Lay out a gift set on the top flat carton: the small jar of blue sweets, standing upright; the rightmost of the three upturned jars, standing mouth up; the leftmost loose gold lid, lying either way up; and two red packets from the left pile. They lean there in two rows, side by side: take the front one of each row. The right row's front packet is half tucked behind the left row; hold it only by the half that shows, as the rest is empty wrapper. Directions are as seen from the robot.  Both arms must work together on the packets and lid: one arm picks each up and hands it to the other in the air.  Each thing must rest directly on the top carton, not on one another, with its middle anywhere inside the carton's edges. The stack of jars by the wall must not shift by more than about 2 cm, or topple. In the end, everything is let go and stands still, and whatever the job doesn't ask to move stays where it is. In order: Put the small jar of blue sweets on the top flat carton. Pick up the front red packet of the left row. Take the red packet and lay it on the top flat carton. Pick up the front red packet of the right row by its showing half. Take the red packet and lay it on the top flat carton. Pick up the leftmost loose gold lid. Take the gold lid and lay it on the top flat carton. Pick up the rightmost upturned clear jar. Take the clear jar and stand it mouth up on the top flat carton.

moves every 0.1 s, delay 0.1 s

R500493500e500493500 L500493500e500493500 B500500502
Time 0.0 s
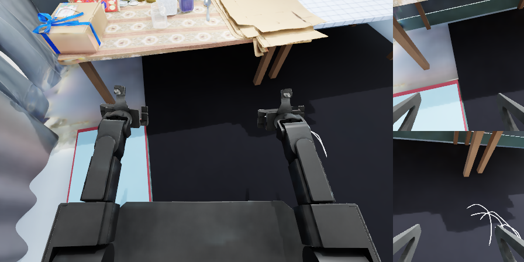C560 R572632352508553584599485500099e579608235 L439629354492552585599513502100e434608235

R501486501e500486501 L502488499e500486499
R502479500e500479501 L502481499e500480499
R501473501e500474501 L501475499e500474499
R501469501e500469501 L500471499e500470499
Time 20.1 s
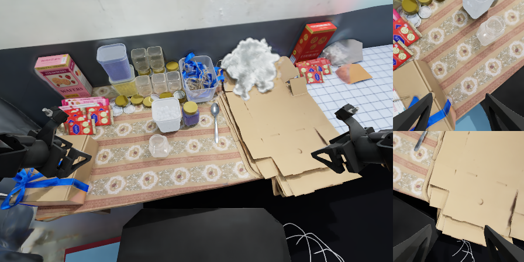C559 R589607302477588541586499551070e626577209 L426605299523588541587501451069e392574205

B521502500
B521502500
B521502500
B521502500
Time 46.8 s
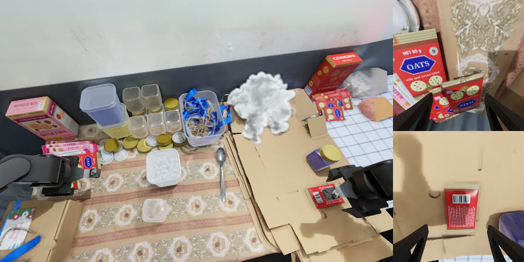C560 R605638275499600500483500598078e645544232 L397648291473595517506519402068e374555234

L499507499
L501507500
L500506501
L500505502
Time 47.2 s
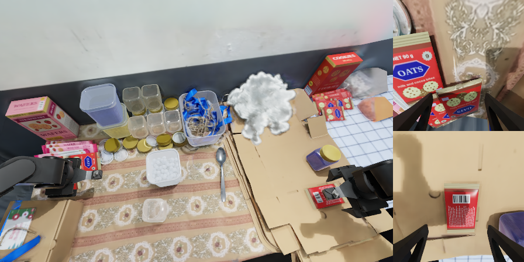C560 R605638275499600500483500598078e645544232 L397651290472595516507518402068e375557235

L500505502
L500505502
L500505502
L500504502
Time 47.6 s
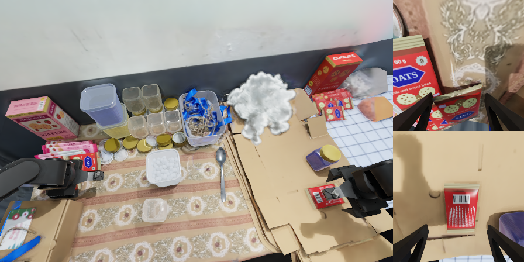C560 R605638275499600500483500598078e645544232 L397654290472595515507518402068e376558235

L499503502
L497503502
L496502502
L496502502
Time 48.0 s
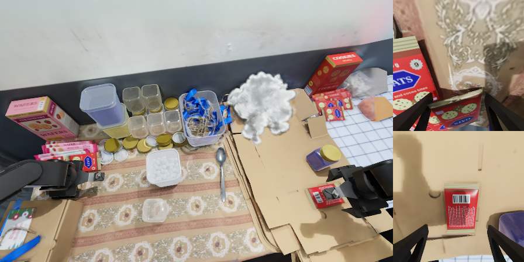C560 R605638275499600500483500598078e645544232 L396655290473595515507518402068e376559235

L498501502
L499501502
L500500500
hold
L500499500
L500498499
L501497499
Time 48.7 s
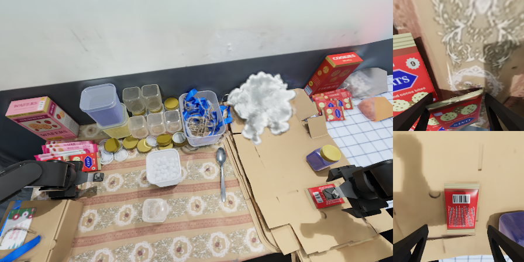C560 R605638275499600500483500598078e645544232 L395656290472595515507518402068e376559235

L500497499
L500497499
L499497499
L499498499
L499498499500500500495
L499498499500500500495
L500498500500500500493
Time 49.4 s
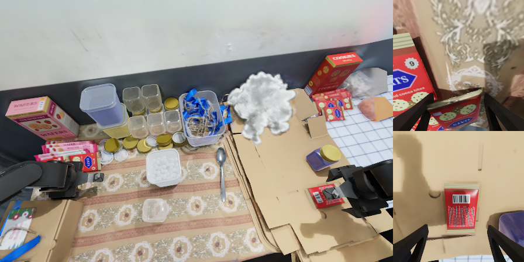C560 R605638275499600500482500598078e645544232 L395656289472595515507518402063e376559235

L500498501500500500493
L499497501500500500493
L500498501500500500493
L501498502500500500495
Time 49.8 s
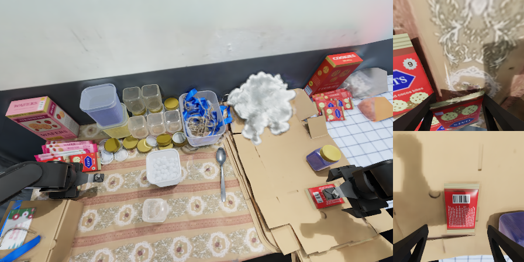C560 R605638275499600500483500598078e645544232 L396656289472595515507518402060e376559235

L501498502500500500495
L500498502501500500506
hold
L500498501
L500498502
hold
